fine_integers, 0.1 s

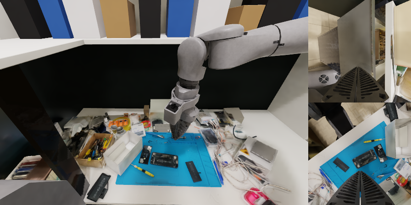R 124 -59 434, 5 5 -100, 60 80 7, 0. L -103 442 174, 71 -3 -70, 70 -3 71, 0. Base. Camera -231 26 831, 84 1 -54, 1 -100 -1
12438,-5859,43374,9827,29545,998,0,-10285,44246,17398,17865,17118,7227,0,0,0,0

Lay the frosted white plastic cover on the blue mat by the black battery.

12452,-5846,43393,9807,29544,1005,0,-12642,44386,19499,17922,17167,7193,0,-18,-7,7
